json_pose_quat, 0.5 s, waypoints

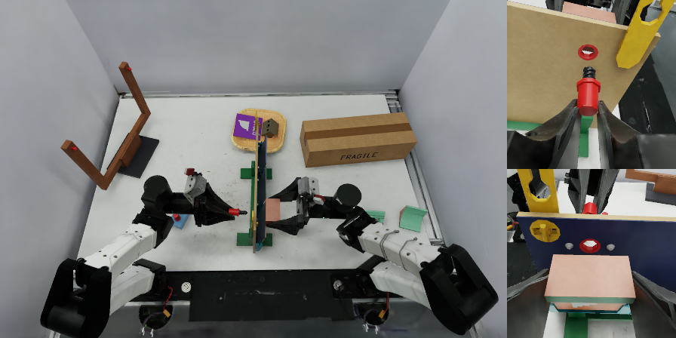R 160 -33 190, 4 100 3, 100 -4 1, 64. L 162 81 181, -4 -100 -3, -97 4 22, 16. Camera -161 5 959, 51 1 -86, -1 -100 -2
{"right": {"position": [0.160, -0.033, 0.190], "rotation": [0.495, -0.499, -0.487, -0.519], "gripper": 0.064}, "left": {"position": [0.162, 0.081, 0.181], "rotation": [0.554, 0.551, -0.460, 0.422], "gripper": 0.016}}

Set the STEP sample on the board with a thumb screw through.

{"right": {"position": [0.162, -0.030, 0.190], "rotation": [0.493, -0.503, -0.485, -0.518], "gripper": 0.023}, "left": {"position": [0.165, 0.077, 0.186], "rotation": [0.551, 0.551, -0.457, 0.429], "gripper": 0.000}}
